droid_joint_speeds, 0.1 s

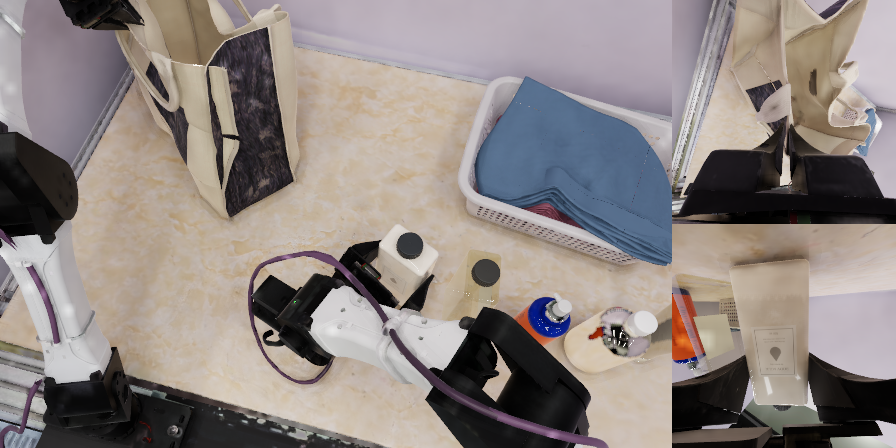R joints 68 123 82 -60 60 -74, 288 -43 106, 75 -43 -50, 52 85 5, 76. L joints 20 127 145 -71 20 -20, 500 413 266, 65 -13 -75, 38 -81 46, 5. Camera -11 -4 801, 44 9 -89, 24 -97 2

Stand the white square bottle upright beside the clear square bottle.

[0.00, 0.00, 0.00, 0.01, 0.00, -0.01, 0.58, 0.00, 0.02, 0.05, -0.02, 0.00, 0.00, 1.00]
